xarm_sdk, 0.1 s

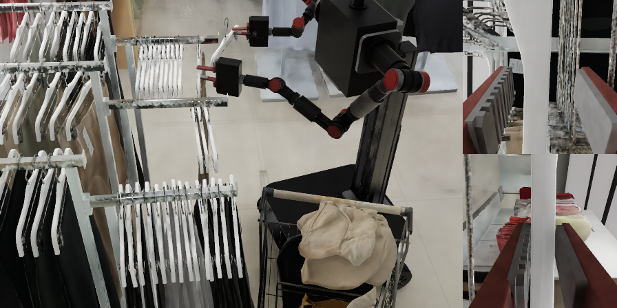R 324 -588 1042, 93 -36 0, 0 1 100, 13. L 632 -93 1180, 81 -58 0, -1 -2 -100, 33. Base. Head 0 32. Camera 1113 1709 2384, -24 -72 -66, -95 32 0
right.set_servo_cartesian([324.0, -588.4, 1041.6, 90.1, 0.5, 68.9])
right.set_gripper_position(155)
left.set_servo_cartesian([632.0, -92.6, 1179.9, -89.9, -1.1, -125.7])
left.set_gripper_position(401)
base.move(0.0, 0.0, 0.0)
head.move(0.0, 31.9)

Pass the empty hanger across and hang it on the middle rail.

right.set_servo_cartesian([323.8, -588.3, 1041.5, 90.2, 0.5, 68.9])
right.set_gripper_position(0)
left.set_servo_cartesian([626.1, -90.3, 1178.8, -90.1, -1.2, -125.6])
left.set_gripper_position(404)
head.move(0.0, 31.8)
